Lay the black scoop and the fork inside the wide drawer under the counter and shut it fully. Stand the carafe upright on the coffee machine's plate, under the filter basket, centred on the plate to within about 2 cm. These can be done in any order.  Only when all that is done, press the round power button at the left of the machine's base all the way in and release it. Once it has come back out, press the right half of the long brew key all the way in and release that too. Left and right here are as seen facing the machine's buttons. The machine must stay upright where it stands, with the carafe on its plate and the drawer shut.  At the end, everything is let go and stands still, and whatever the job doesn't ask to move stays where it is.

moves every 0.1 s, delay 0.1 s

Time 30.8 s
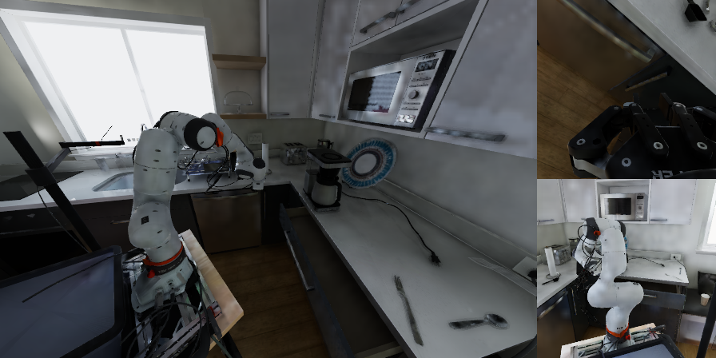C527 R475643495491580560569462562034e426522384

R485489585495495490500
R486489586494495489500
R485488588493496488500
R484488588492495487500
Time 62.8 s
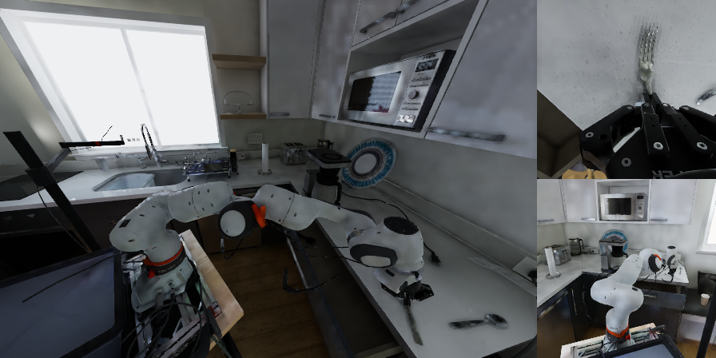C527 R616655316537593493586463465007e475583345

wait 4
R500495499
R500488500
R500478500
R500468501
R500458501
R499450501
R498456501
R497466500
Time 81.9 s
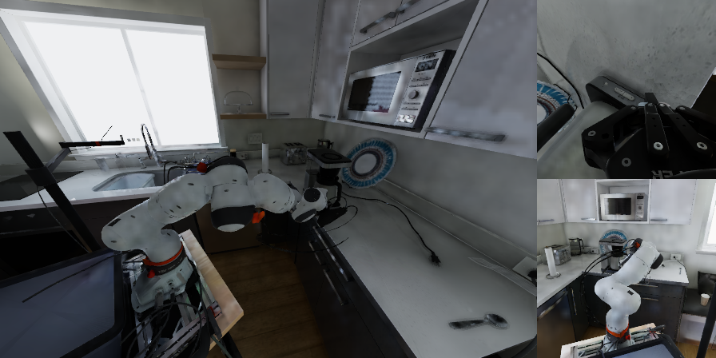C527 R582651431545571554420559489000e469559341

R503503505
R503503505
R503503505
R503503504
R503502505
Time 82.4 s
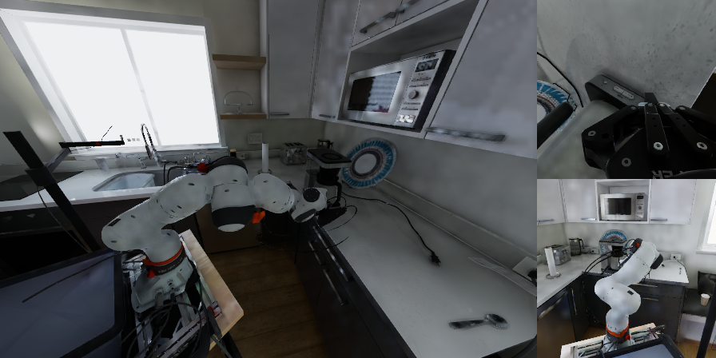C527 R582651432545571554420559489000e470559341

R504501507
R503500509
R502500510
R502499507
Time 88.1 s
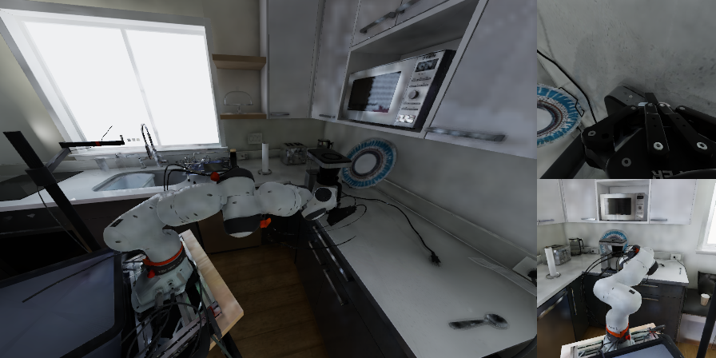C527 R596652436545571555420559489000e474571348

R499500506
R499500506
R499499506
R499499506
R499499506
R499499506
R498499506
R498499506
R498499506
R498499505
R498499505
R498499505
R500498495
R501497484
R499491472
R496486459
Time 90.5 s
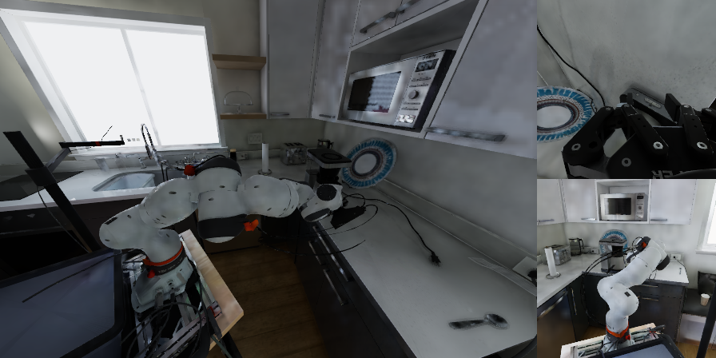C527 R592636415547570554420560492054e466556330

R488501494499497501529
R492499492499498500520
R494497491499498500510
R496496492
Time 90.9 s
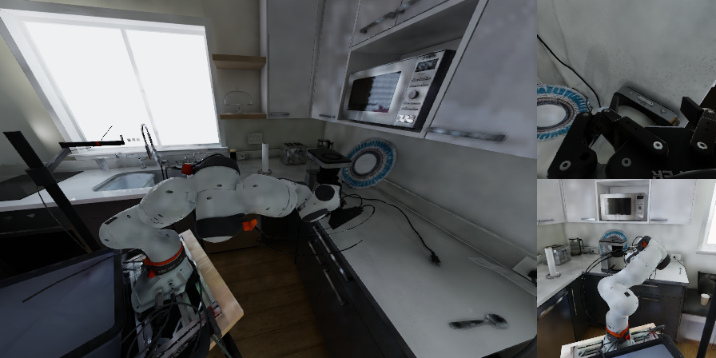C527 R589637414546571554420559490087e465554329

R497497495
R498499499
hold
R500501503
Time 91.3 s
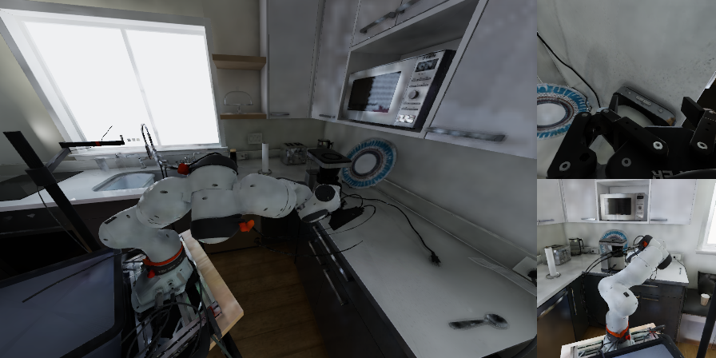C527 R588636413545571554420559489087e464553327

R501501502
R502500501
R503500501
R503500501
R503500501
R503500501
R503500500
R503500500
R503500500
R502501500
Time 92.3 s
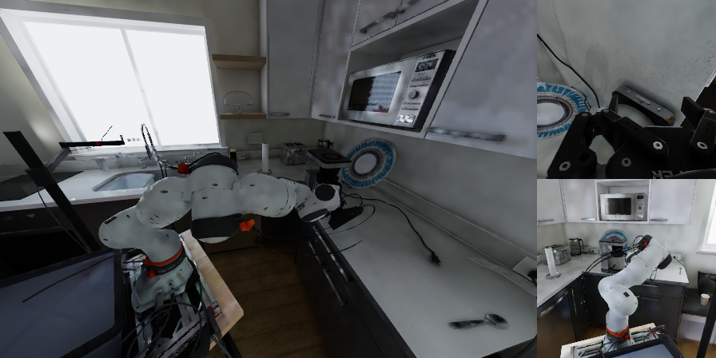C527 R587636413545571555420559489087e464553328

R502502500
R501502499
R501502499
R501502499
hold
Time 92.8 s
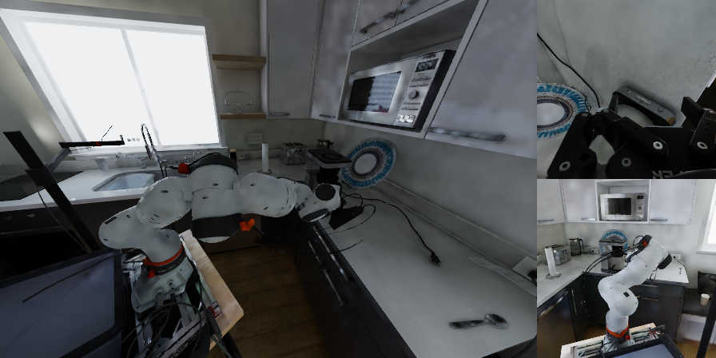C527 R588636413545571554420559489087e464553328

hold
hold
hold
hold
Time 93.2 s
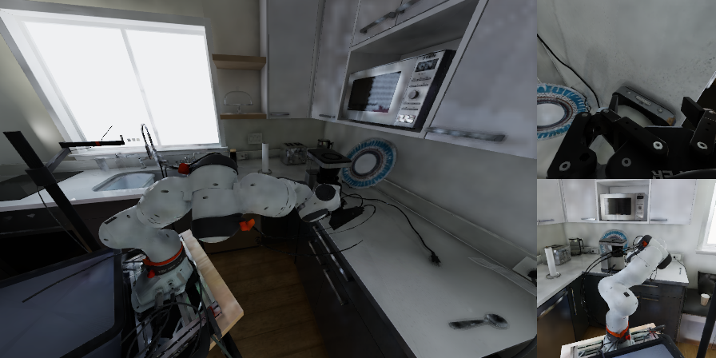C527 R588636413545571554420559489087e464553328

hold
hold
hold
hold
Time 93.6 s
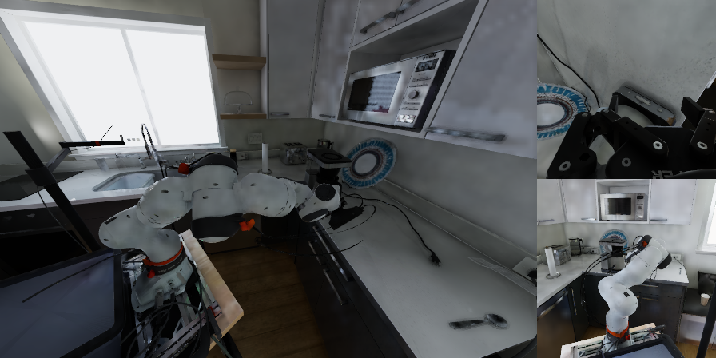C527 R588636413545571554420559489087e464553328

hold
hold
hold
hold
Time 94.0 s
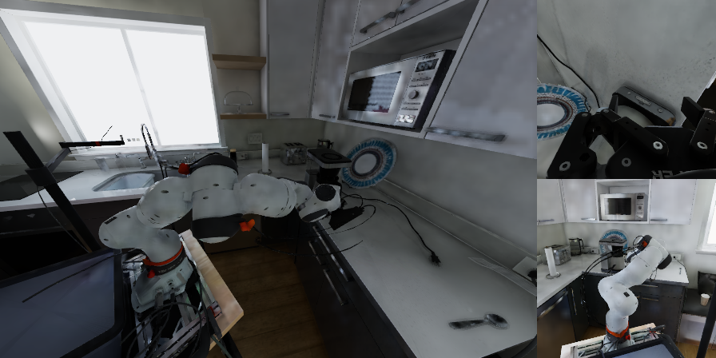C527 R588636413545571554420559489087e464554328

done
